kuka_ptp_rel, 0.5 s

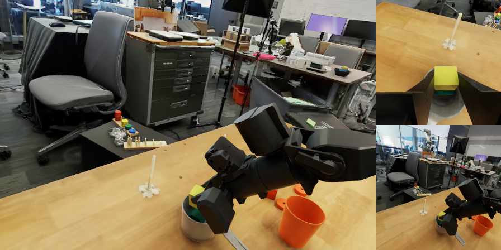R joints 24 153 130 -21 0 0, 617 276 88, 65 29 -70, 42 -91 0, 31. Camera 384 551 414, 66 -61 -44, -62 -77 13

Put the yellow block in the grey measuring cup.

PTP_REL {A1 0.00, A2 2.83, A3 1.36, A4 1.66, A5 -0.09, A6 0.07}
GRIP(43.7)
